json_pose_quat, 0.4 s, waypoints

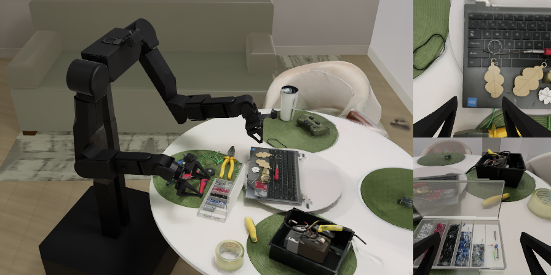R 448 -223 121, 94 2 -34, 2 -100 -1, 99. L 570 151 124, 39 7 -92, 22 -97 2, 55. Camera 909 -1469 1244, -28 78 -56, 94 34 0
{"right": {"position": [0.448, -0.223, 0.121], "rotation": [0.010, -0.818, -0.006, -0.575], "gripper": 0.099}, "left": {"position": [0.570, 0.151, 0.124], "rotation": [0.014, -0.973, -0.111, -0.200], "gripper": 0.055}}

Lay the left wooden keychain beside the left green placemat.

{"left": {"position": [0.590, 0.128, 0.085], "rotation": [0.015, -0.989, -0.135, -0.061], "gripper": 0.056}}
